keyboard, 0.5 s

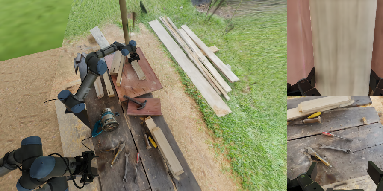R -257 849 54, 45 89 6, 17 -2 -98, 87. L -120 1239 1251, 0 100 0, -92 0 -40, 84. Camera 1279, 0 85 53, 100 0 0

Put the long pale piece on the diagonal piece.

L> a2 r84 x40
